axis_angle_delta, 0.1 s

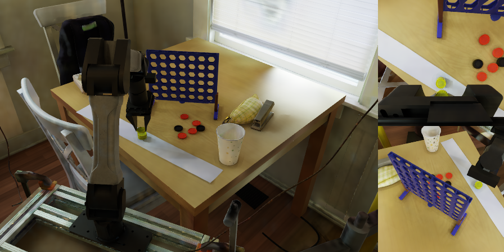R 385 123 57, 23 7 -97, 31 -95 0, 28. Camera -405 -364 726, 75 30 -59, 37 -93 0

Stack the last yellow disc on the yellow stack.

position: 1.2 0.6 -0.9; rotation: 0.12 -0.94 -0.31 0.5; gripper: 1.2
